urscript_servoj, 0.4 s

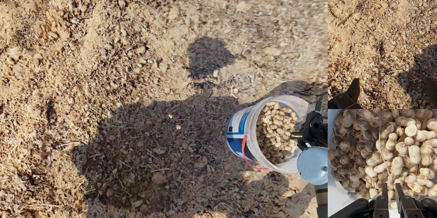R joints -105 -94 -106 -70 90 -86, 448 -537 232, -1 0 -100, 94 -34 0, 12. L joints -46 -54 -110 -86 71 39, 372 338 461, 46 -1 -89, 1 -100 2, 88. Camera 456 7 868, 13 -14 -98, -2 -99 14
servoj([-1.8293, -1.6464, -1.8537, -1.2168, 1.5699, -1.4968]) # right
rq_move(219) # right
servoj([-0.7951, -0.9411, -1.9231, -1.4954, 1.2370, 0.6849]) # left
rq_move(0) # left

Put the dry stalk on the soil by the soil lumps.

servoj([-1.8299, -1.6570, -1.8813, -1.1743, 1.5711, -1.4969]) # right
